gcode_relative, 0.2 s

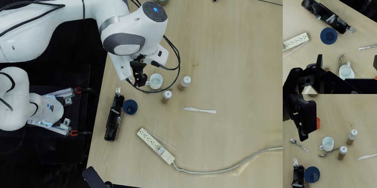R 470 98 431, -21 -17 -96, -41 91 -7, 87. Camera 513 -163 1166, 0 24 -97, 100 1 0

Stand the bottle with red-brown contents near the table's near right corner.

G91 G1 X20.0 Y9.5 Z-19.6 A-1.8 B1.2 C6.5 S87.1
